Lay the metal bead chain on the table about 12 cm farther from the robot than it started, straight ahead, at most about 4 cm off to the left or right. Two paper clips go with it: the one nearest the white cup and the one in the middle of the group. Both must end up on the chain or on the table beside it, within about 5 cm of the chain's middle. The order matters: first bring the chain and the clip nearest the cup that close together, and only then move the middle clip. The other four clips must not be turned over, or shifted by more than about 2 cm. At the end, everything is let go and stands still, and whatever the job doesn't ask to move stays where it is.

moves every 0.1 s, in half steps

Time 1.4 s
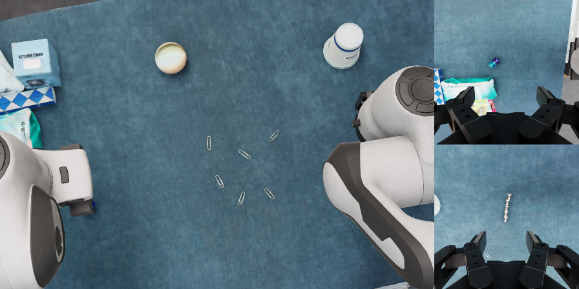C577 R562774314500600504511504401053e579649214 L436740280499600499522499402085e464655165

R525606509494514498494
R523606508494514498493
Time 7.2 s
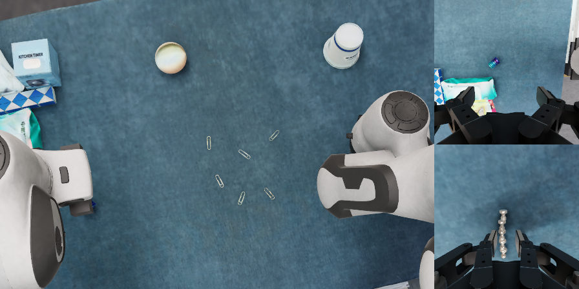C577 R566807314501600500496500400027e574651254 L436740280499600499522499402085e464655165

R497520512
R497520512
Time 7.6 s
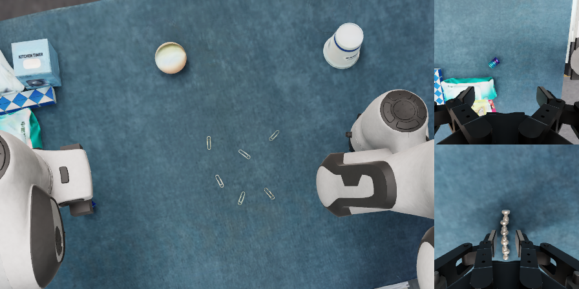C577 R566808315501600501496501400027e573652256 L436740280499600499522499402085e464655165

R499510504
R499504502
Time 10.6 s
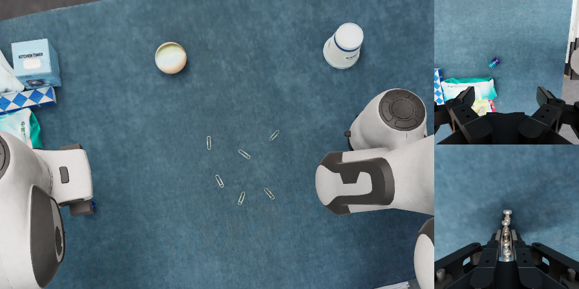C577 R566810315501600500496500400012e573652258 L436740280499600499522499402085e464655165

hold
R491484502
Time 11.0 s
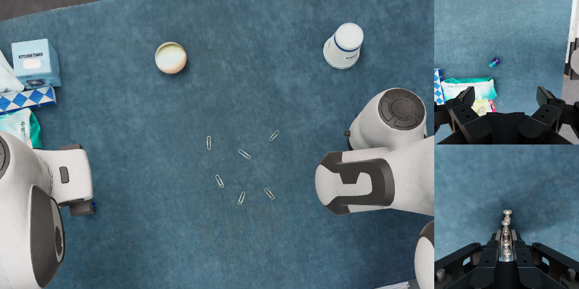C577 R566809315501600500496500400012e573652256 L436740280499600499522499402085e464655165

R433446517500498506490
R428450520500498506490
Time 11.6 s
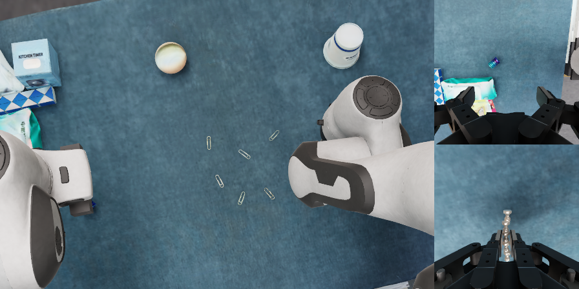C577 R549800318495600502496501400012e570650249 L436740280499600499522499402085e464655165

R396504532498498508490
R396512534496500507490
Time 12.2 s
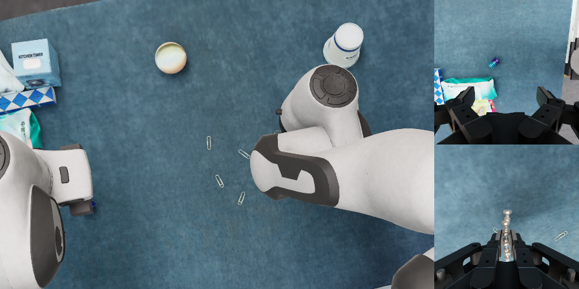C577 R530800323491600502496502400012e565652254 L436740280499600499522499402085e464655165

R446524525
R454522523
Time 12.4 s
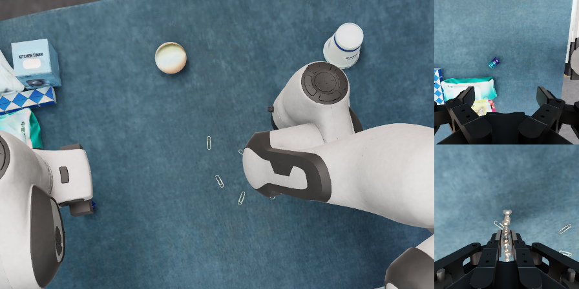C577 R527800324490599501496501400012e564652256 L436740280499600499522499402085e464655165

R459522520499500504490
R462520519
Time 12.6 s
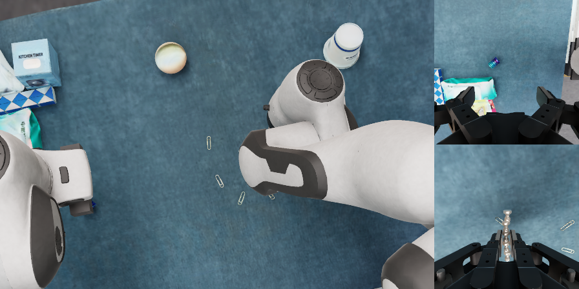C577 R525801324489599501496501400012e564653257 L436740280499600499522499402085e464655165

R464520517
R464520517499500504490
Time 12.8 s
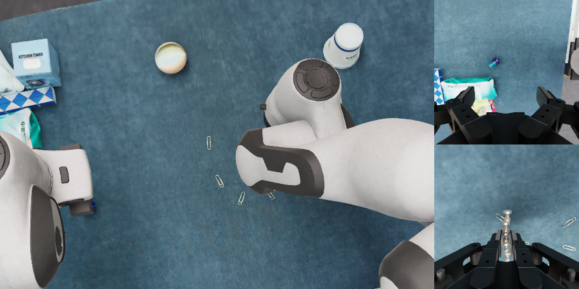C577 R523801325489599501496501400012e563653258 L436740280499600499522499402085e464655165

R464520517
R464522517498500506490
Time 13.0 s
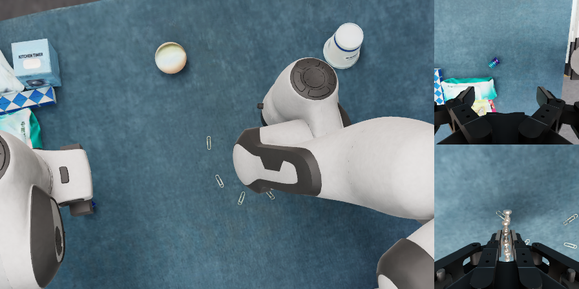C577 R522801325488599501496500400012e563654258 L436740280499600499522499402085e464655165

R471520515
R477520515
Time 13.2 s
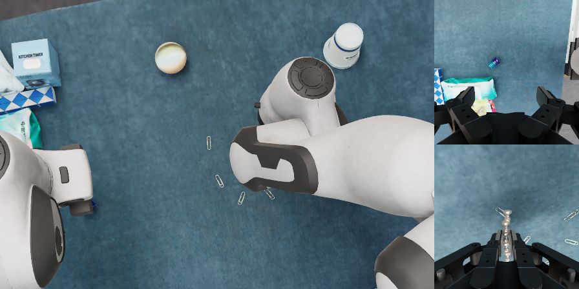C577 R520802325488599500495500400012e562654259 L436740280499600499522499402085e464655165

R484518514
R488516515
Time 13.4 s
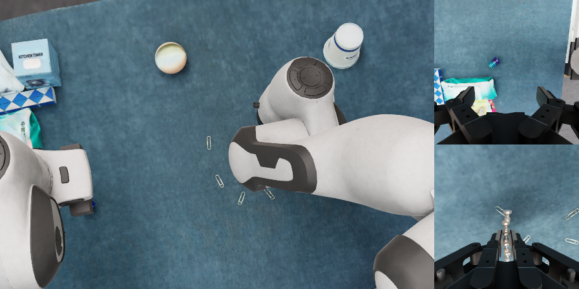C577 R520802325487599500495500400012e562654259 L436740280499600499522499402085e464655165

R488516515
R488514515
R490514514
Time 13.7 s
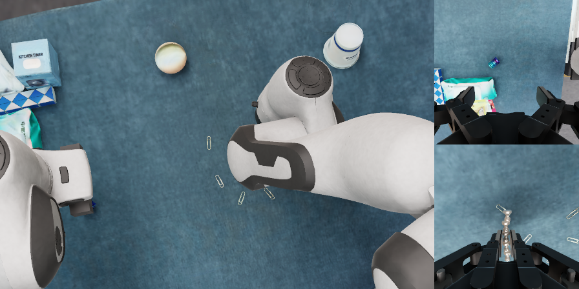C577 R519803326487599500496500400012e562655260 L436740280499600499522499402085e464655165

R493512511
R498508508
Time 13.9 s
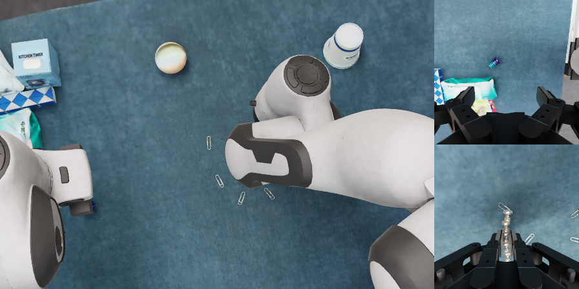C577 R518804327486599500496500400012e561656262 L436740280499600499522499402085e464655165

R501502504
hold
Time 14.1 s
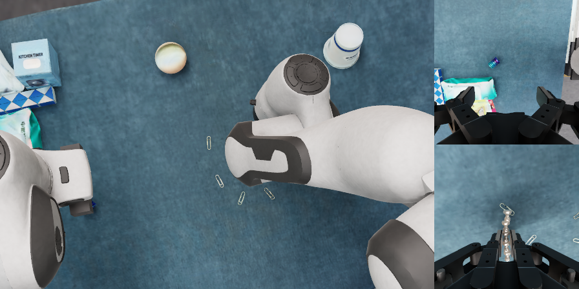C577 R518805327486599500496500400012e561656263 L436740280499600499522499402085e464655165

R502494499
R501494496
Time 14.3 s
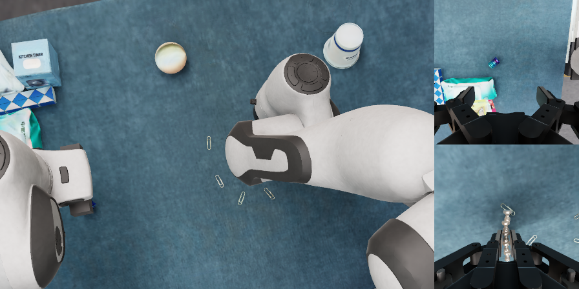C577 R518804327486599500496500400012e561656263 L436740280499600499522499402085e464655165

R501494496
R501494496
R503494497
R503494497
R503494497
R503494497
R503494497
R503496497
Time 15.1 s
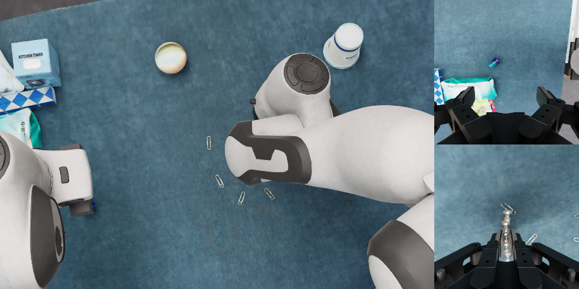C577 R518804328486599501497500400012e561656263 L436740280499600499522499402085e464655165

R503498495
R503500495
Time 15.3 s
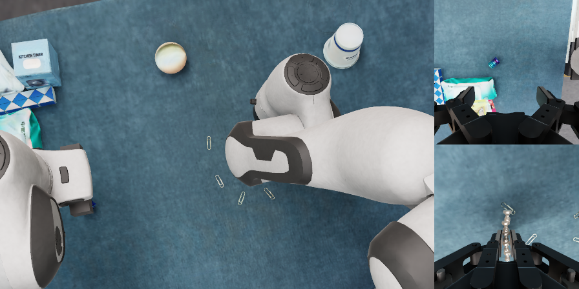C577 R518804327486599501497500400012e561656262 L436740280499600499522499402085e464655165

R501500496
R501500498
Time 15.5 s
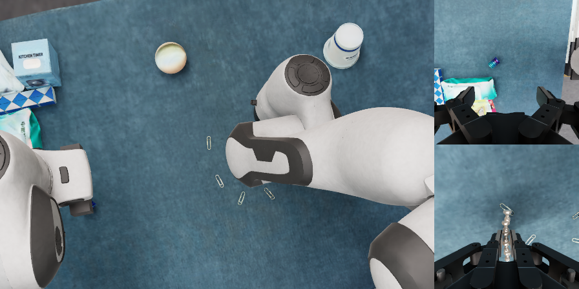C577 R519804327486599501497500400012e561656262 L436740280499600499522499402085e464655165

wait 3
R500506500
R500510500
R500514500
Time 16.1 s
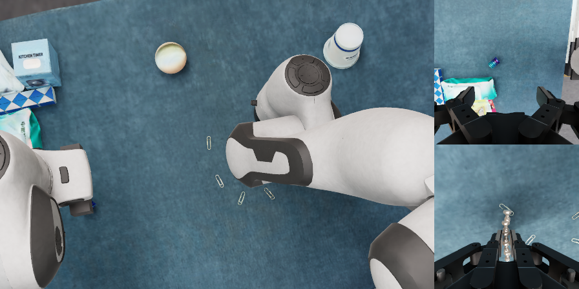C577 R519804327486599500497500400012e561656262 L436740280499600499522499402085e464655165

R500518500
R498520501
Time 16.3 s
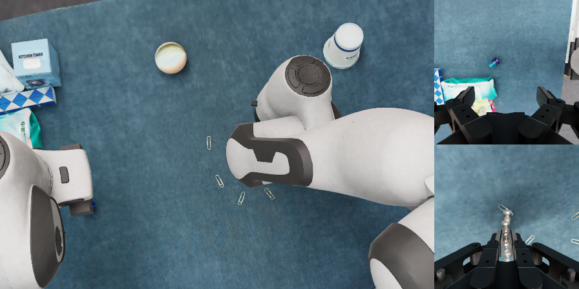C577 R519804326486599500496500400012e561656262 L436740280499600499522499402085e464655165

R497522503
R497524505
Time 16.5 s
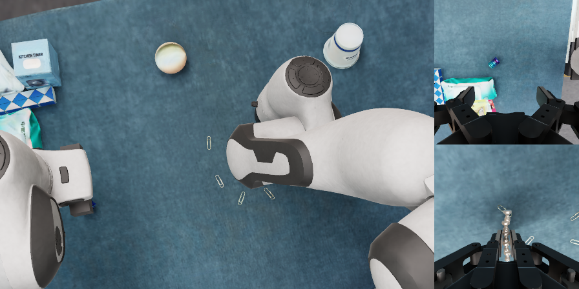C577 R519804326487599500496500400012e561656262 L436740280499600499522499402085e464655165

R497524505
R494524507
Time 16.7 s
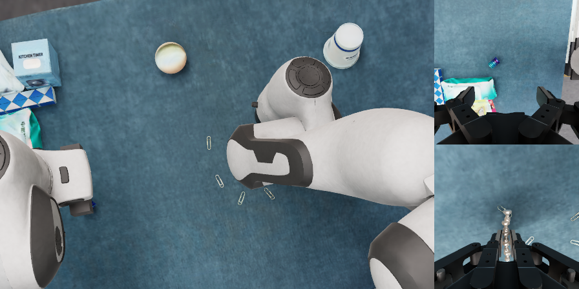C577 R519805326487599500496500400012e561656262 L436740280499600499522499402085e464655165

R494524507
R494522507
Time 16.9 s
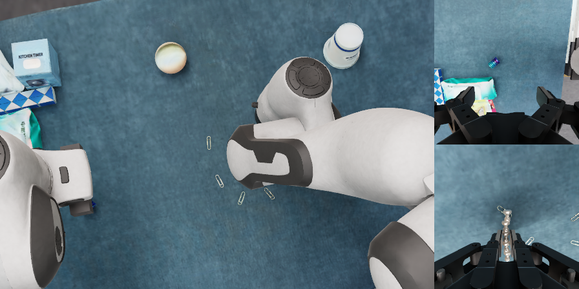C577 R519805326487599500496500400012e561656263 L436740280499600499522499402085e464655165

R494520507
R494520507
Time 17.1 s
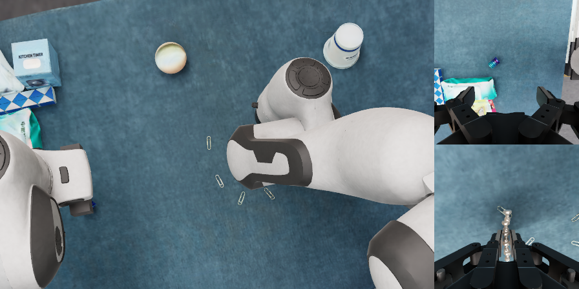C577 R519805326487599500496500400012e561656263 L436740280499600499522499402085e464655165

R494518507
R494514507
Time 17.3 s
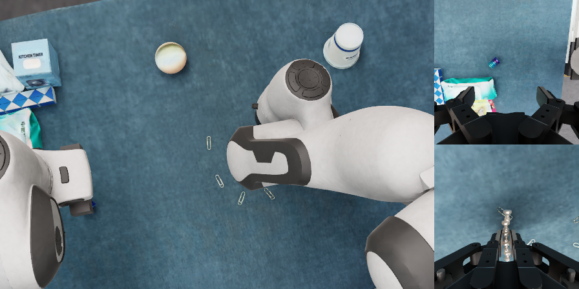C577 R519807326487599501496500400012e561657264 L436740280499600499522499402085e464655165

R492508506
R487486501
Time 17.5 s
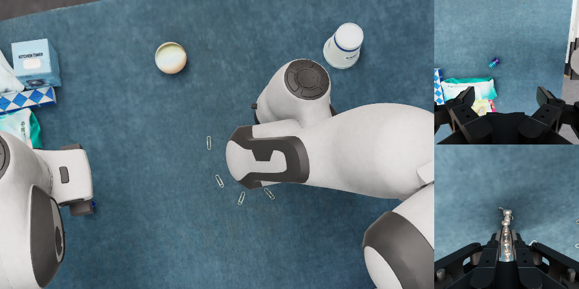C577 R519808327487599500496500400012e560657265 L436740280499600499522499402085e464655165

R481464495
R463458477
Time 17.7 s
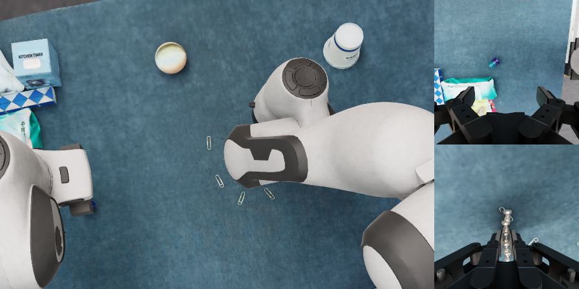C577 R517807327486599501497500400012e560657265 L436740280499600499522499402085e464655165

R452458464
R448460455
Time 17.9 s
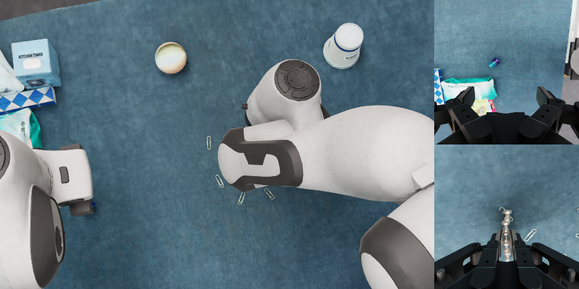C577 R513806326485599501497501400012e559657264 L436740280499600499522499402085e464655165

R454464454
R474468464
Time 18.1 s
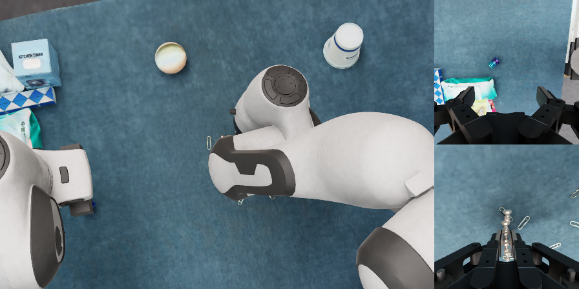C577 R508805323485599501498501400012e558657263 L436740280499600499522499402085e464655165

R487476470
R495482474
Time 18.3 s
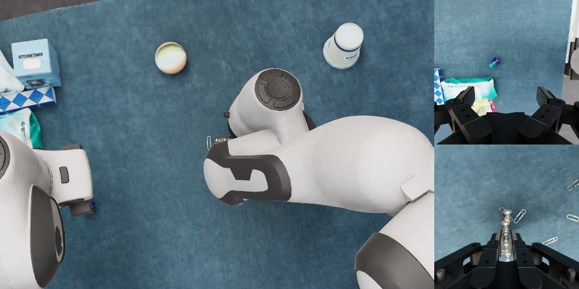C577 R506805322485599501498501400012e557657262 L436740280499600499522499402085e464655165

R497486474
R497488474
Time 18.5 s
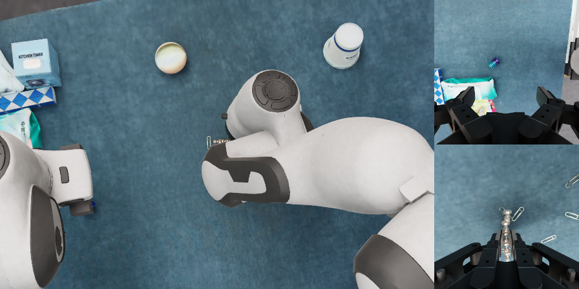C577 R505805321485599501497500400012e557657262 L436740280499600499522499402085e464655165

R497490474
R496492476
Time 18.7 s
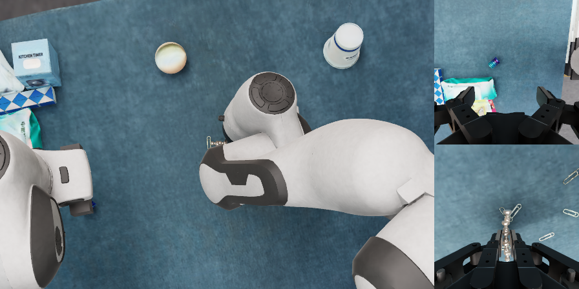C577 R504805320485599501497500400012e556657262 L436740280499600499522499402085e464655165

R496494476
R499494479
